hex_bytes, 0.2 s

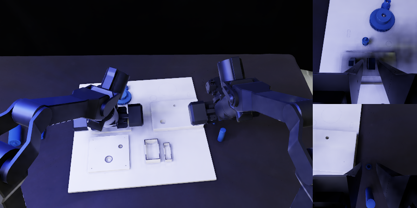R 175 664 528, -8 86 49, 99 0 17, 28. L -132 681 514, -4 87 49, 100 -1 10, 27. Camera 713, 0 76 65, 100 0 0

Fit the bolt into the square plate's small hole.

7C07FD87A800800800ABB7FA8107F27F98027FCBAC
